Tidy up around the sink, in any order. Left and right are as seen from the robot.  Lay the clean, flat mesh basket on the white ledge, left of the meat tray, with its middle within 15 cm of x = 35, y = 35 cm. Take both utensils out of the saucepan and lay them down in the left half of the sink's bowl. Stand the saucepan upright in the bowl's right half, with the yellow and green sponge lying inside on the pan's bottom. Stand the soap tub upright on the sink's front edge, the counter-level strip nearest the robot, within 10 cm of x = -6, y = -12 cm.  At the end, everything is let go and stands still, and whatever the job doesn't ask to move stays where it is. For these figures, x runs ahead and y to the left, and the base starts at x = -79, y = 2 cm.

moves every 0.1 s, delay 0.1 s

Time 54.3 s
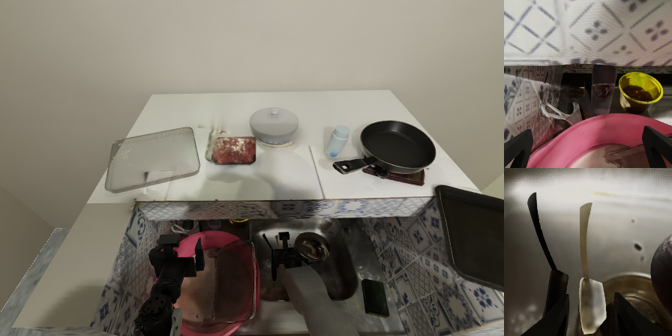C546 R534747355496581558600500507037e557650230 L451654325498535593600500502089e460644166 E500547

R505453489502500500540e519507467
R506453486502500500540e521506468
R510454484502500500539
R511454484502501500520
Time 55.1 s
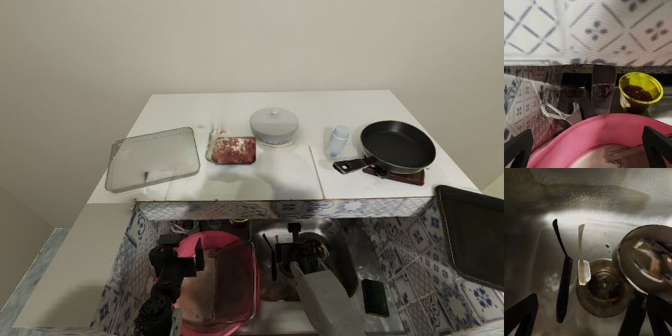C546 R538710345495579561600500507089e566653208 L451654325498535593600500502089e460644166 E500547

R504503499
hold
hold
R499499502
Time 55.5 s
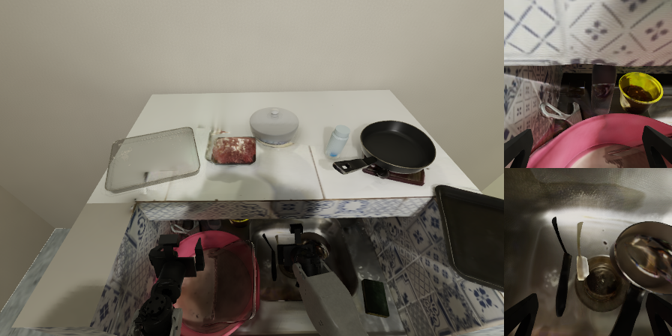C546 R539709343496579561600500507089e568653206 L451654325498535593600500502089e460644166 E500547

hold
R502500499e501500498
R508501495500502501500e503500494
R518503490500504501500e505500488
R527505485500505501500e508499482
R536509476499507500500e512498476
R542510471498508500500e514497471
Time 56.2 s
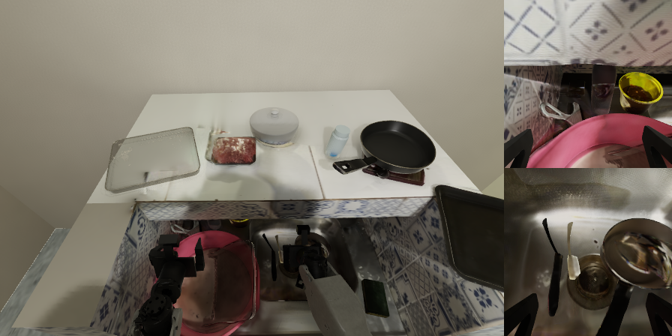C546 R546709341498579561600501502089e570653202 L451654325498535593600500502089e460644166 E500547

R547508468498508500500e515496468
R551504466499509499500e516495466
R552502464499510499500e517493464
R552501461499509499500e518491463
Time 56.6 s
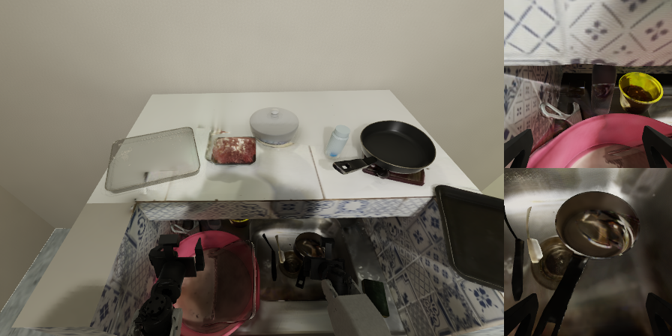C546 R565711329506580560599501489089e576651190 L451654325498535593600500502089e460644166 E500547

R551499461499509498500e518490463
R551496461499509498500e518488465
R546494463500507498500e517487466
R543492466500507498500e516487469
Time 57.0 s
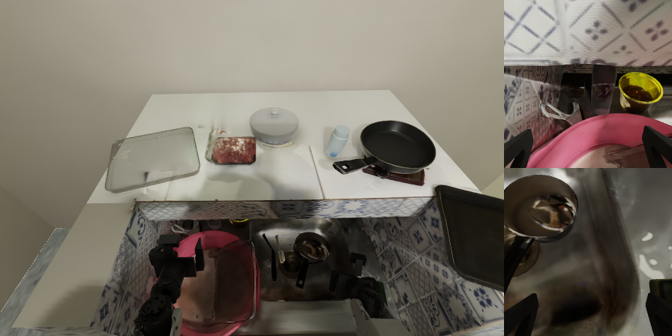C546 R586710315516580558597499476089e582647177 L451654325498535593600500502089e460644166 E500547

R538492469499506498500e514487473
R531491474500505498500e512488477
R525491479500504498500e510490481
R518494484e508492485
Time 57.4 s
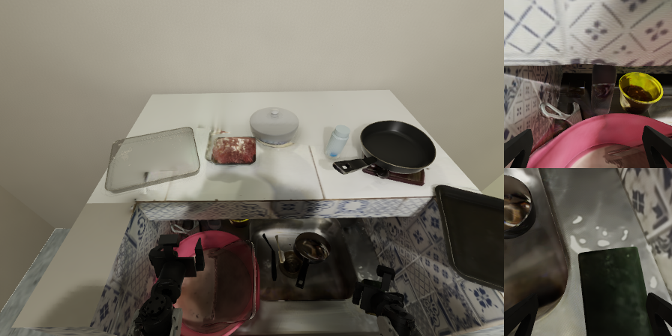C546 R601706304523579556594496467089e587643167 L451654325498535593600500502089e460644166 E500547

R511497490500501499500e505495491
R504498496e502498496
hold
hold
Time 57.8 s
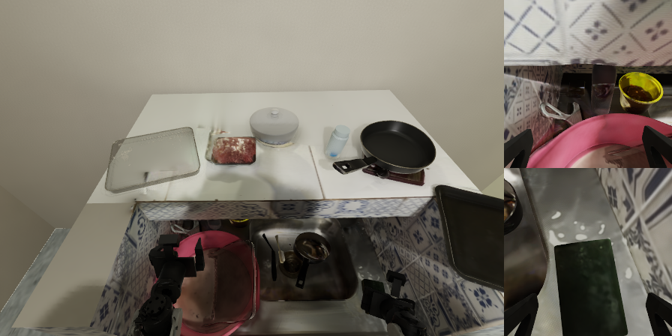C546 R605705301525579556594494466089e589641164 L451654325498535593600500502089e460644166 E500547

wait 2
R501510505497500502500
R502519511495500503500
R504524514495501502500
R504521519498500501500
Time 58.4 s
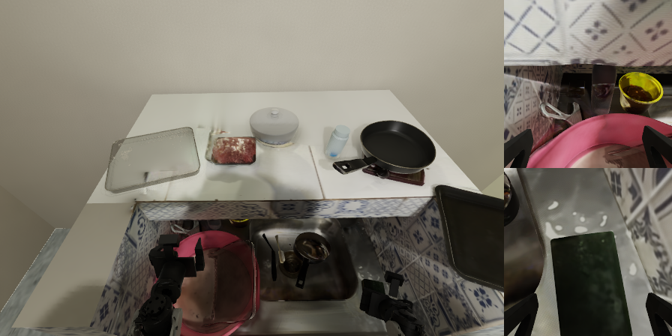C546 R606710301524582552594494465089e589642167 L451654325498535593600500502089e460644166 E500547

R503518513e514504517
R502516509e516501512
R505509505500500500495
R506503502500501499495
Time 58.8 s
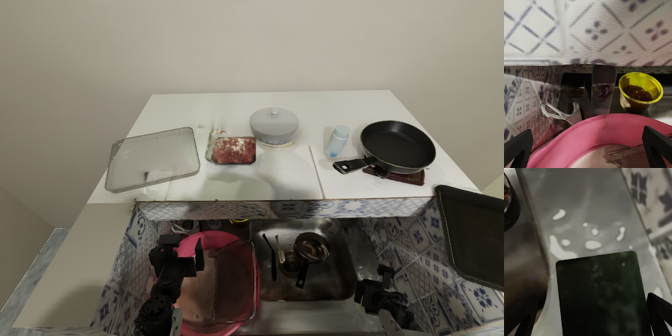C546 R606716307522583552594496467088e592645174 L451654325498535593600500502089e460644166 E500547

R501500500500501500492
R500500500500500500492
R499501500500500500492
R500501500500500500492
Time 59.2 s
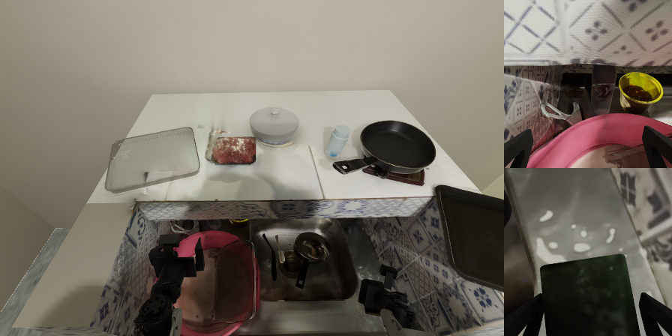C546 R608716307523583551594495466077e593645174 L451654325498535593600500502089e460644166 E500547

R500500500500500500492
R500500500500500500492
R499500500500500500492
R500501500500500500492
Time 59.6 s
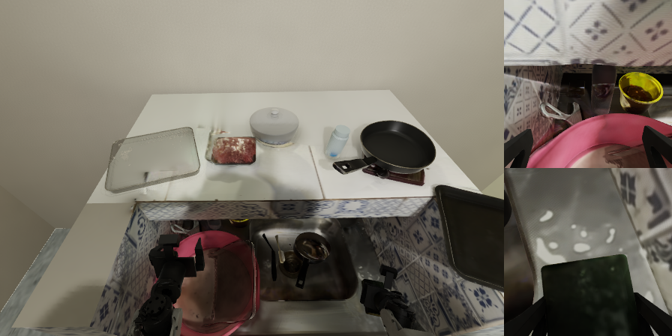C546 R608716307523583551594495466065e593645174 L451654325498535593600500502089e460644166 E500547

R500501500500500500492
R500500500500500500492
R500500500500500500495
R500500500500500500506
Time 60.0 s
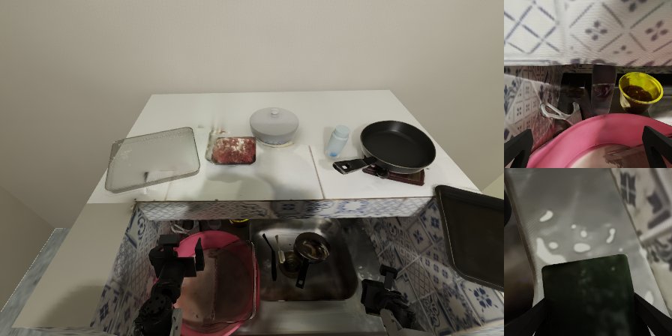C546 R608716307523583551594495466062e593645174 L451654325498535593600500502089e460644166 E500547

R499493500
R498486500
R492477503
R488472506e504499499
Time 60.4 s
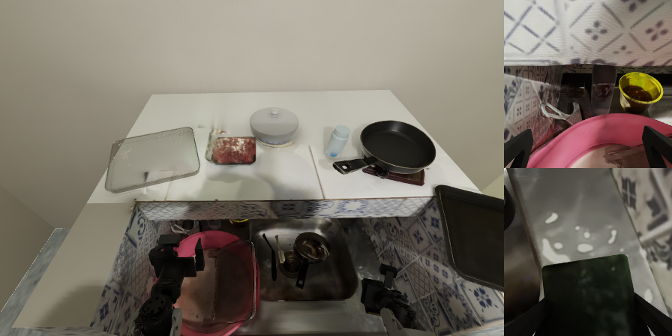C546 R606713307523583551594495466062e593644174 L451654325498535593600500502089e460644166 E500547

R480470512503500500500e503501504
R475469517504499499500
R485480512
R493492507
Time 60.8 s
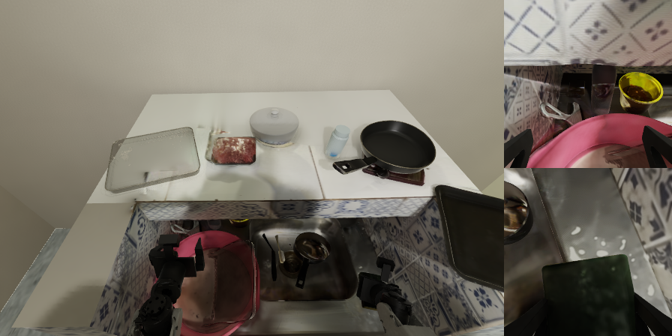C546 R600703310524582552594495465062e592645174 L451654325498535593600500502089e460644166 E500547

R500498503
R502499501
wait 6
R500501501e501500501
R498502506501498500500e501501504
R495504513502496500500e500503508
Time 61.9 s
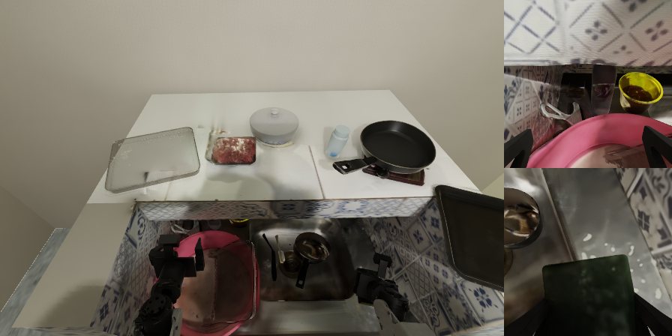C546 R598701312523581554594496466062e591645175 L451654325498535593600500502089e460644166 E500547

R493505520503495500500e500504513
R490505526504493500500e500506518
R487506532505491500500e499506521
R487507535505490499500e499507525
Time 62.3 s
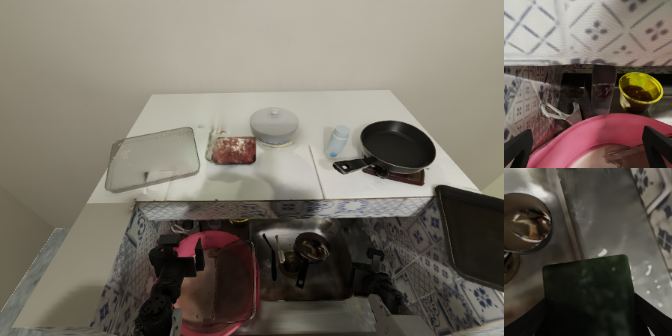C546 R595704319518579558597497474062e591647180 L451654325498535593600500502089e460644166 E500547

R484508538505489499500e500507528
R481508541505487499500e500507531
R479508542505485499500e500506534
R478509542505484499500e499505536
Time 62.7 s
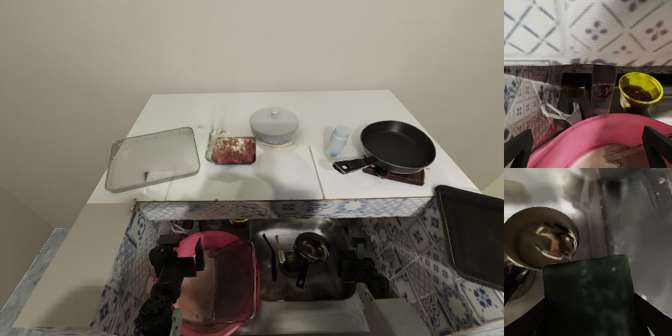C546 R588708333508575566600497492062e591649191 L451654325498535593600500502089e460644166 E500547

R476510541504483498500e499504537
R475511539502481498500e499503539
R475510536501480498500e500502540
R477510534500480497500e500500540
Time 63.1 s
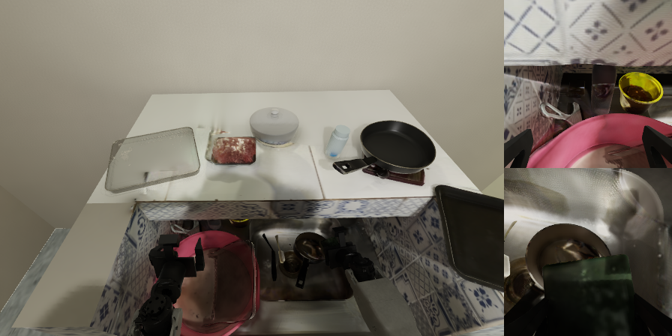C546 R577714347491573568598495519062e590651205 L451654325498535593600500502089e460644166 E500547

R479511530499480496500e500499540
R480512526497480496500e499498539
R482512521496480496500e499497538
R486512518495481496500e500495537
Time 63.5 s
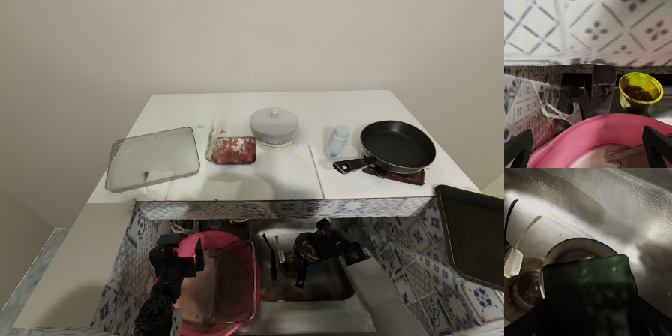C546 R568720357475576560587491548062e590651219 L451654325498535593600500502089e460644166 E500547

R489511514495482496500e500494535
R493511511494484495500e500494532
R496510508493485495500e500493530
R498508505493486495500e500493527
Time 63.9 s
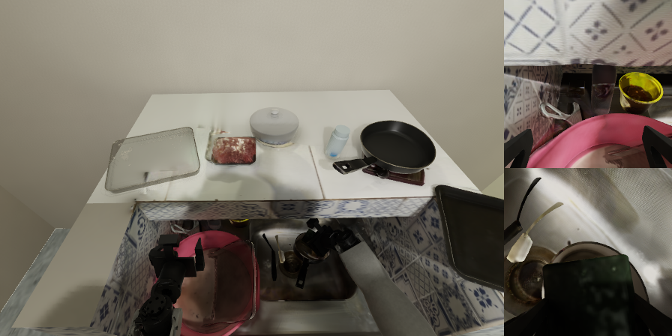C546 R563726360466583544572492569062e590649232 L451654325498535593600500502089e460644166 E500547

R501505505494488496500e500494524
R503505503494490497500e500494520
R502504502495493497500e500495516
R502502501497495497500e500497511
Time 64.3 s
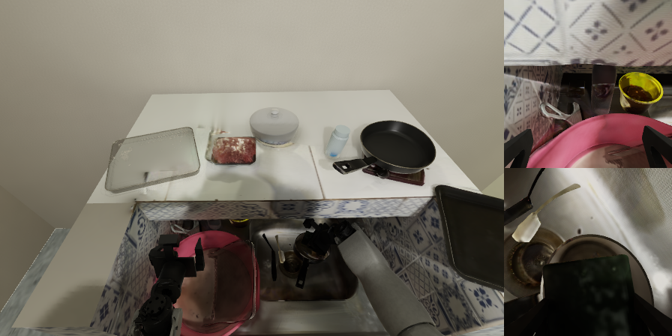C546 R564729360465589530559496581062e590646241 L451654325498535593600500502089e460644166 E500547

R501501500498497499500e500498506
Re500499503
hold
R498500501
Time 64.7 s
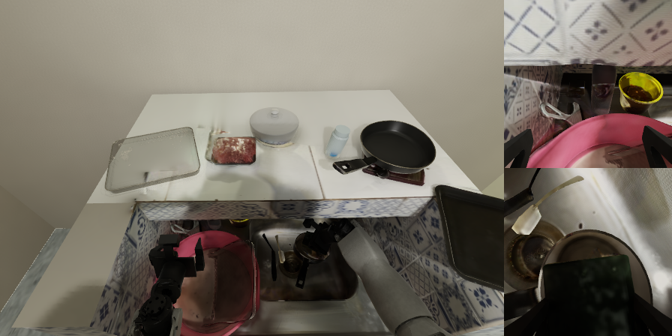C546 R565729360466590527556497583062e590645243 L451654325498535593600500502089e460644166 E500547

R498500501
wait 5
R499511501499498498500
R498522503498497497500
R499529505498498497500
R497527507499499498500
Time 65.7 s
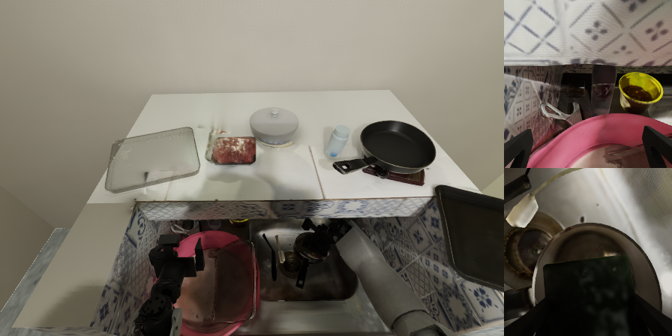C546 R565736360467591524554497584061e589644247 L451654325498535593600500502089e460644166 E500547

R496520505
R497516503
R499516501
R499513501500499499500
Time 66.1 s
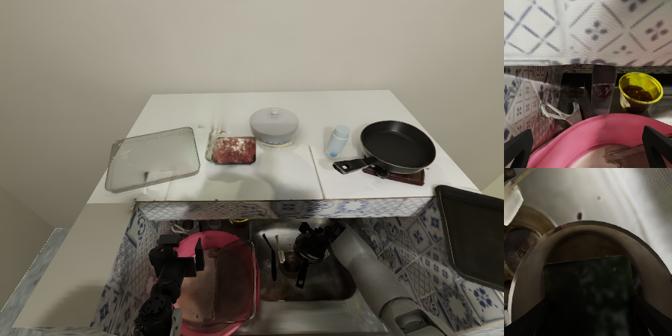C546 R564744362468592523553497585061e584643253 L451654325498535593600500502089e460644166 E500547

R498510501
R498507501
R499506501
R500507501
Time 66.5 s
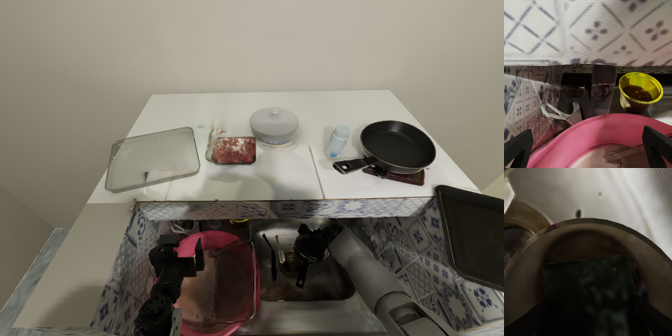C546 R564748362468592522552497585061e582641257 L451654325498535593600500502089e460644166 E500547

R499508501
R499508501
R499505500
R499502500500500500517
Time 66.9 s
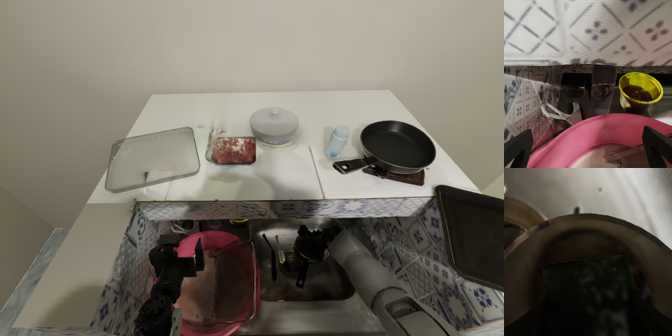C546 R564751362468592522552497585061e580640259 L451654325498535593600500502089e460644166 E500547

R500501499500500500517
R499501500500500500511
hold
hold
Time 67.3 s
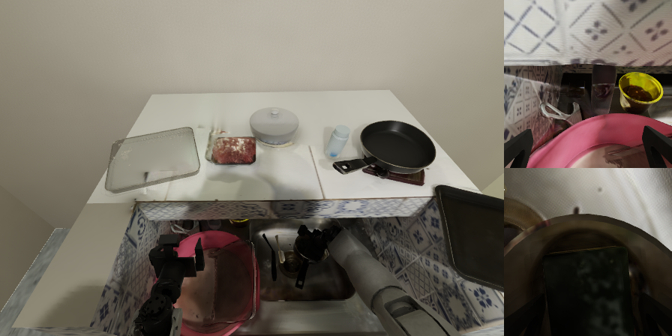C546 R564751362468592522552497585077e580640259 L451654325498535593600500502089e460644166 E500547

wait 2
R501487499500502501500
R502474498500504502500
R502456499502506505500
R508451494502508505500
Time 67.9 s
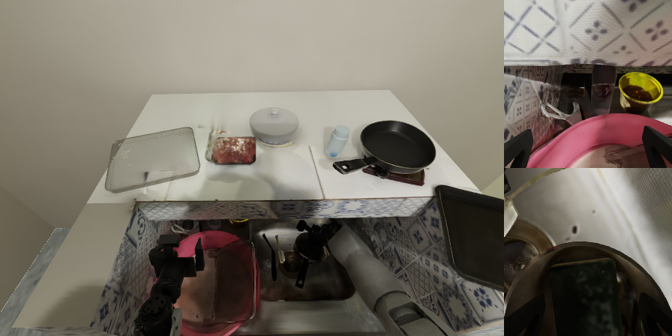C546 R562741365466591525554497584077e582642254 L451654325498535593600500502089e460644166 E500547

R501450493503510507500
R489451495505512509500
R473457500507512512500
R460463502508511513500
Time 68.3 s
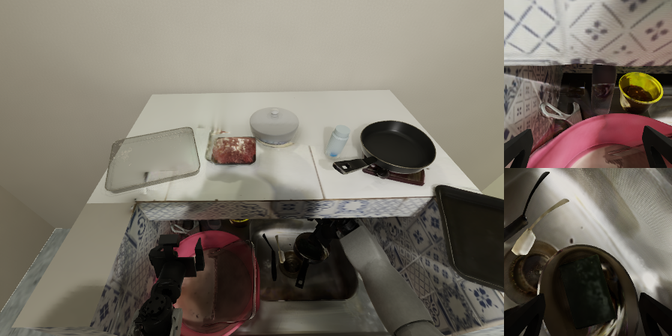C546 R563721365462585536568499573077e586647240 L451654325498535593600500502089e460644166 E500547

R454470502509511513495
R455474502509511513495
R455476501508511514492
R457475503509511514492
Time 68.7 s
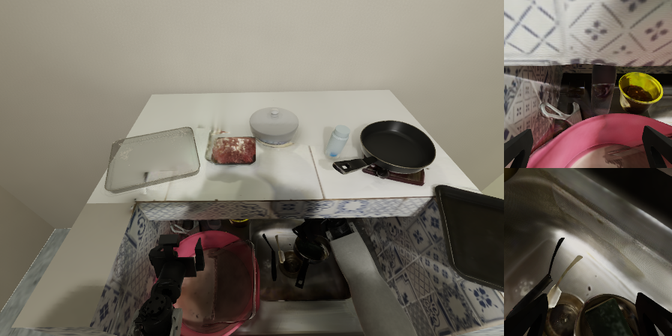C546 R547708367456572553579503562071e574651231 L451654325498535593600500502089e460644166 E500547

R457474504509511513492
R455472506509511513492
R458477507508510512492e469499489
R461481508507509511492e479498493
